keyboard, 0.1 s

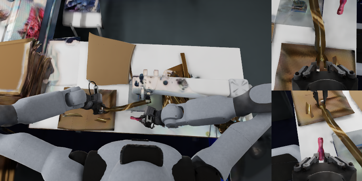R 21 1097 195, -46 88 12, 25 0 97, 14. L -178 1121 254, 32 95 2, 9 -1 -100, 25. Camera 1176, 0 95 31, 100 0 0

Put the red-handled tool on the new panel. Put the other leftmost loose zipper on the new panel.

R> a27 f1 w4 e1 x14 L> a26 w8 e2 x25
